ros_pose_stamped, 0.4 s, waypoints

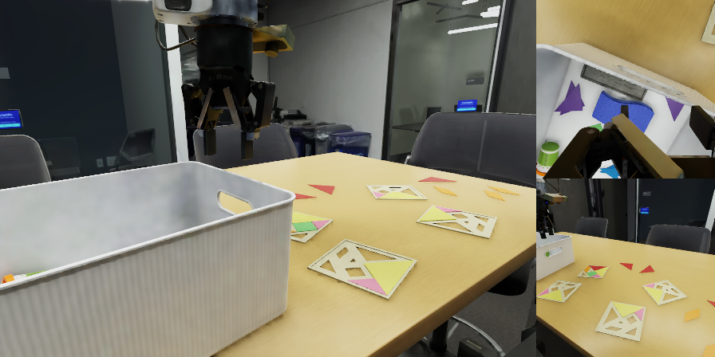R 455 377 195, 0 2 -100, -83 -56 -1, 61. Camera 26 535 273, 86 -45 -26, -47 -88 -2
pose: {position: {x: 0.4551, y: 0.3769, z: 0.1949}, orientation: {x: -0.884, y: 0.467, z: 0.002, w: 0.008}}
gripper: {position: 0.0609}

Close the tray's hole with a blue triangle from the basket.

pose: {position: {x: 0.4020, y: 0.5273, z: 0.1506}, orientation: {x: -0.977, y: 0.211, z: 0.001, w: 0.001}}
gripper: {position: 0.0606}
